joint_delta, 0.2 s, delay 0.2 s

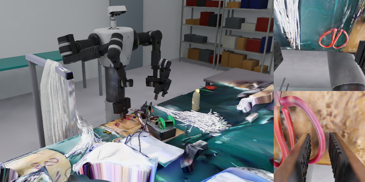R joints -160 -109 143 -113 89 39 124, 246 -119 17, 1 8 -100, 5 -100 -8, 20. L joints -105 -105 136 -112 -21 142 -67, 334 175 137, -29 -1 -96, 7 -100 -1, 80. Camera 1668 -1248 894, -70 62 -34, 66 75 0

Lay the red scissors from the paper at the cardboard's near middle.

R524501512501564504458499
